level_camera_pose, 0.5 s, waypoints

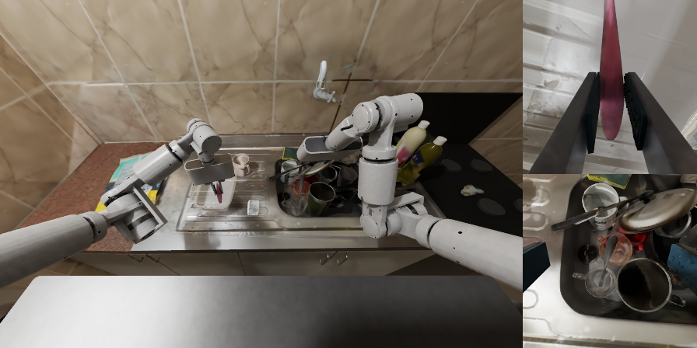R 188 458 463, -4 87 49, 100 0 9, 94. L -184 609 437, 1 100 1, 96 -1 27, 17. Base. Head 0 49. Camera 663, 0 75 66, 100 0 0
R547615366496587549600500509094 L454652359501600501596499527017 B500500500 E500500

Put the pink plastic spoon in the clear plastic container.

L454660359501600500596499526012
